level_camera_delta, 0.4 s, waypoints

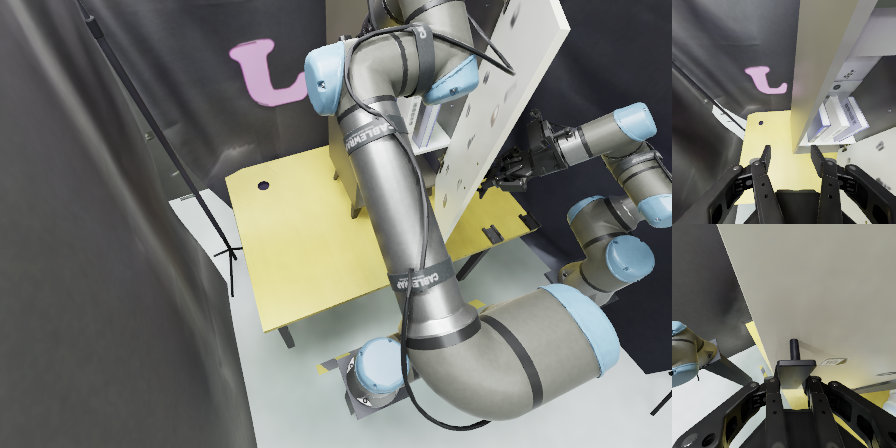R 397 650 559, -69 71 14, 19 0 98, 31. L 57 375 649, -20 75 63, 95 0 31, 62. Camera 1173, 0 84 54, 100 0 0

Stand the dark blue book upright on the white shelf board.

R350500554500556500469 L500500500500500500501
